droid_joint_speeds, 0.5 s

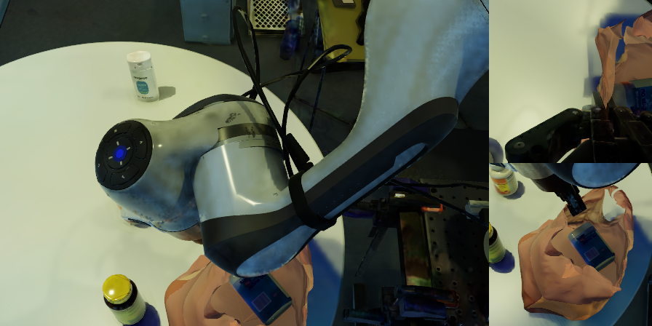R joints 9 19 2 -114 -11 113 -16, 510 70 100, -28 -20 -94, -57 82 0, 6. Camera 473 395 815, 4 -54 -84, -100 -7 0

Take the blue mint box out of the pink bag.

[0.00, -0.12, 0.00, 0.01, 0.03, -0.10, 0.07, 0.51]
